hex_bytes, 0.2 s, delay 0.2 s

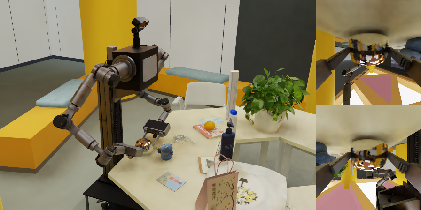R -109 847 1548, 44 40 80, -88 1 48, 80. L -66 845 1628, -44 40 -81, 88 0 -48, 83. Base. Camera 887, 0 34 94, 100 0 0

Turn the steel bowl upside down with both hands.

81A7F680E80480080934081580080A8077FF80729D800800800
